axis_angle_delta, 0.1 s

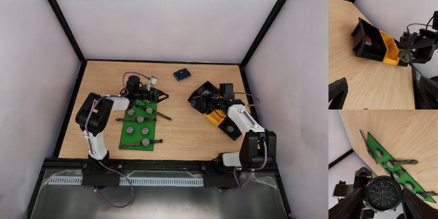R 311 -168 160, 39 71 -58, -69 -20 -70, 47. L 356 -2 163, 16 -97 -20, -68 -25 68, 88. Camera -203 19 972, 50 -2 -87, 1 -100 3

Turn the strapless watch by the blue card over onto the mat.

right position: 3.0 7.3 3.9; rotation: 0.90 0.11 0.42 23.4; gripper: 3.7
left position: -1.1 -2.1 3.7; rotation: -0.62 -0.48 -0.62 15.5; gripper: 8.8
